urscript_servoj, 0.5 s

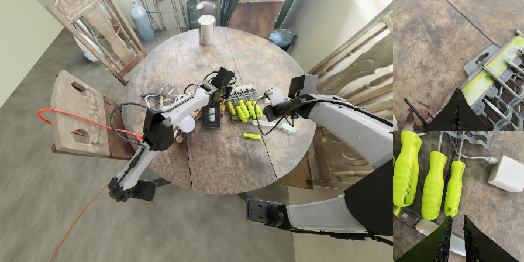R joints 1 109 75 -31 -8 -30, 442 -281 59, 40 14 -90, 51 -86 9, 18. L joints -36 158 142 -29 -11 -11, 575 -72 44, 67 -27 -69, -37 -93 1, 0. Camera 122 -20 589, 32 12 -94, 14 -99 -8
servoj([0.0125, 1.9057, 1.3009, -0.5361, -0.1414, -0.5204]) # right
rq_move(205) # right
servoj([-0.6329, 2.7614, 2.4864, -0.4989, -0.1845, -0.1839]) # left
rq_move(255) # left

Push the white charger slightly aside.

servoj([-0.0850, 1.7808, 1.1712, -0.6092, -0.5220, -0.9935]) # right
rq_move(175) # right
servoj([-0.6365, 2.7582, 2.4659, -0.5067, -0.1874, -0.1864]) # left
